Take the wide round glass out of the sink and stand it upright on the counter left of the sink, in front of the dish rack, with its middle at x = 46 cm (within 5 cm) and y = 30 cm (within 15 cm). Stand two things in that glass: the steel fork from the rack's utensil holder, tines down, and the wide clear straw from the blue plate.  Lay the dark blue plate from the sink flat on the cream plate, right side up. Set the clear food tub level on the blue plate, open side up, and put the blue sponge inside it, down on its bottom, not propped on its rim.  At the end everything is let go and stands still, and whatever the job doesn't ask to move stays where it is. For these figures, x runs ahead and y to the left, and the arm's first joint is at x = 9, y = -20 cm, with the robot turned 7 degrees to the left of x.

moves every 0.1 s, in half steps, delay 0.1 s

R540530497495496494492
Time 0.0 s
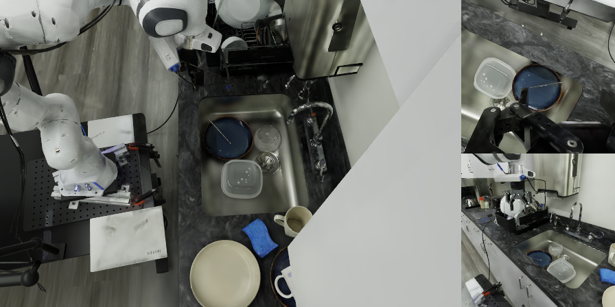C563 R465719420488599493452500588088e365637374

R580558494491494489492
R615584492487490485486
R632600490484488485492
R641604488484488485485
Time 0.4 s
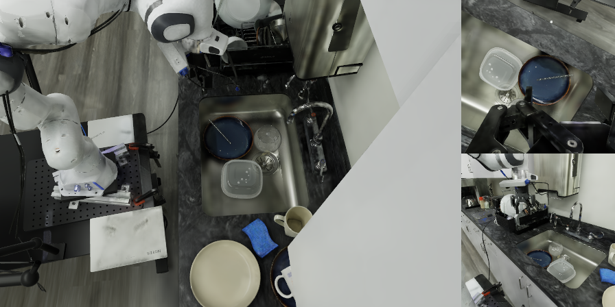C563 R472724420493599490450505587079e369637376

R647600488483490483492
R648594490483490483486
R649590491484492482492
R645596492485492483487
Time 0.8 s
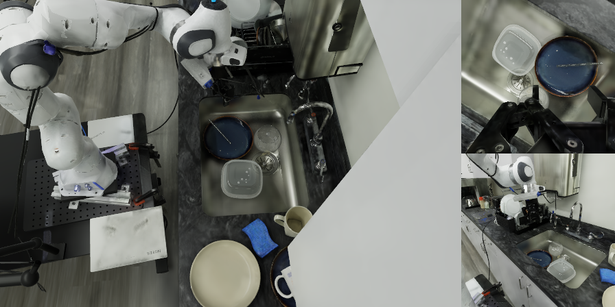C563 R491741418502598482445516582063e385638381

R642602492485494483492
R635610490487494485493
R632618490487496485500
R630622490490496485495
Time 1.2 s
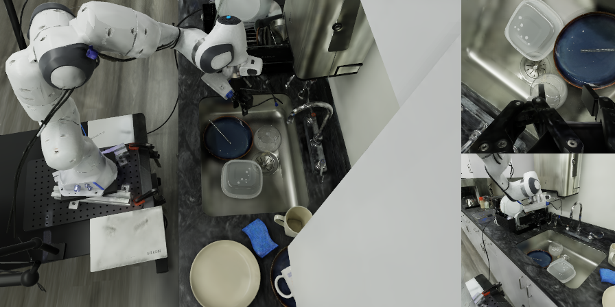C563 R510758417512596475442527577049e404645386

R628624491490496485500
R628624491490496485493
R628624494490496485500
R616610496490496485500
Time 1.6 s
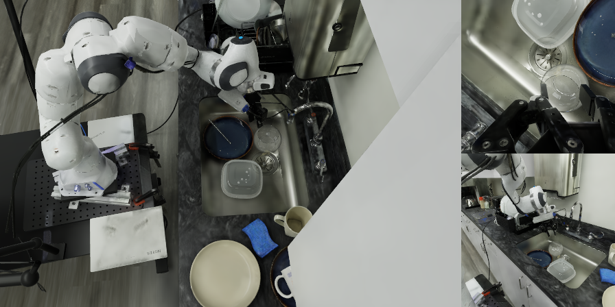C563 R526777415519594471441534573043e419655391

R603594500491498487500
R584566501492498488500
R566542503494498490500
R549518502495500491500
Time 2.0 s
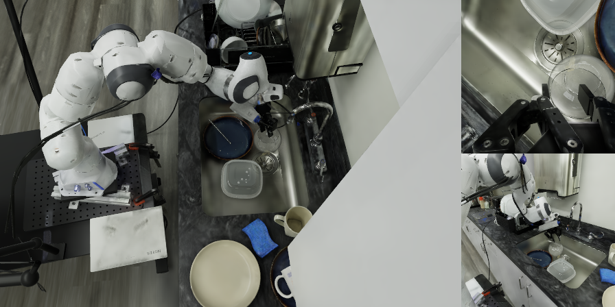C563 R537792414523592469441539571041e430666394

R537504502496500493500
R528496502496502493500
R521494500498502494500
R517494498498502494500
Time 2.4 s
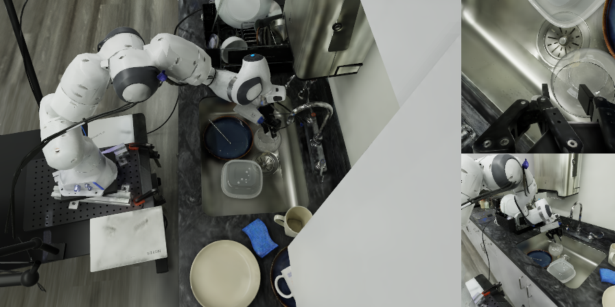C563 R540794414524592468441540570041e433670396

R516496497
R514498498
R510500499
R506502500
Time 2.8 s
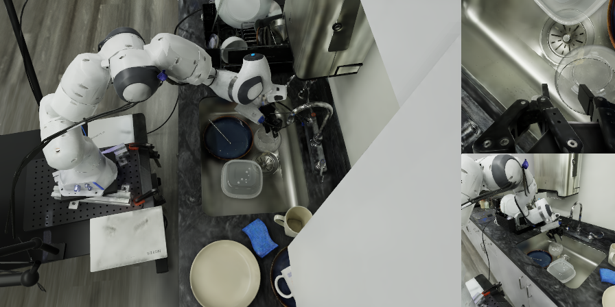C563 R542793414526591467442542570041e433670396

hold
hold
hold
hold
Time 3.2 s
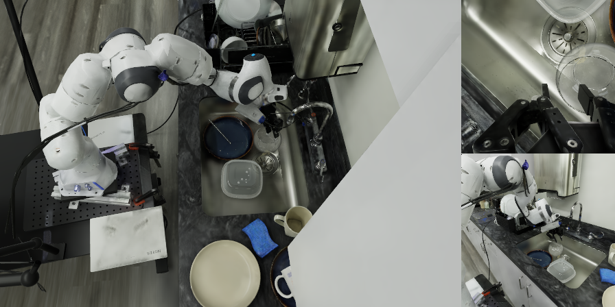C563 R542794414526591467443542570041e434671396

hold
R509524495
R522550492
R531570486
R535580485
R534578484
R531570484
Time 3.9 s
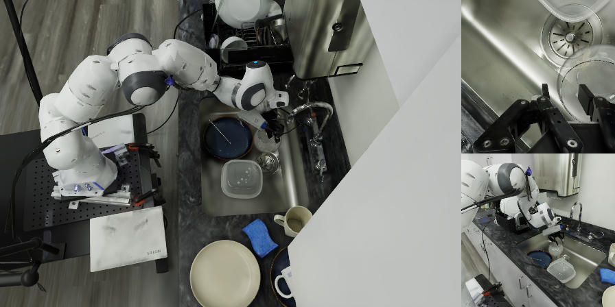C563 R545802412526591466443542570041e437676397

R525544489
R519524494
R514506498502500499460
R510498499503500500460
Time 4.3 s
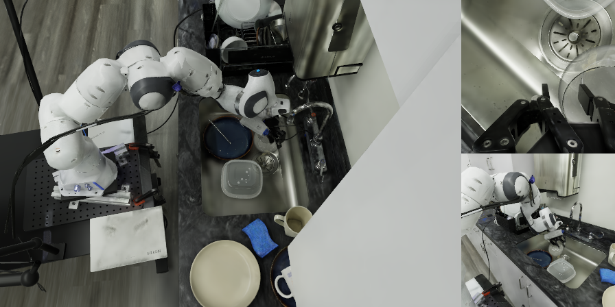C563 R547809410526590466443543570040e440682398

R507498499503500500461
R503500497503500500472
R500502497501500502481
R500504500501500502492
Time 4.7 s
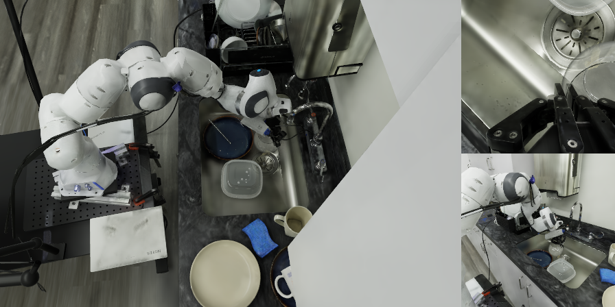C563 R548809410526590466443543570007e440683398

R498502501501500502494
R500502503501498502494
R498502501501498502494
hold
